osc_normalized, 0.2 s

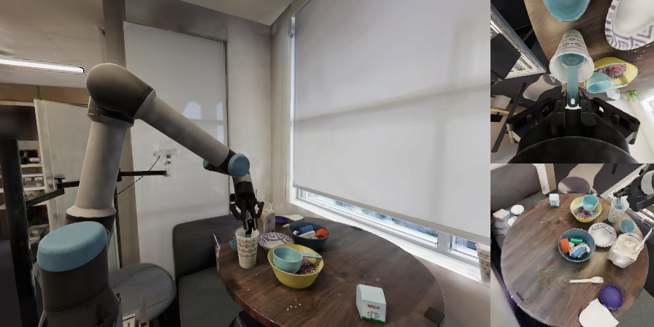R 464 11 161, -16 -67 -73, 98 -22 -1, 20. Camera 166 -551 430, 44 89 -9, 89 -45 -1

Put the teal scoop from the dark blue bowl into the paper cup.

[-0.002, -0.004, -0.017, 0.000, 0.000, 0.000, 1.00]
